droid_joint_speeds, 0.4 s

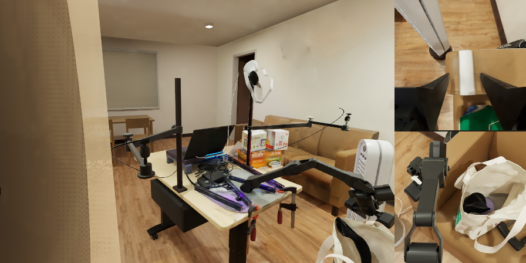R joints 34 148 131 -49 -26 -47, 439 391 28, 5 56 -83, 100 -6 2, 57. Camera 887 -703 635, -90 39 -20, 40 92 0

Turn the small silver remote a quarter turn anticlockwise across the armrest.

[0.00, -0.13, -0.08, -0.05, 0.00, 0.00, 0.34]
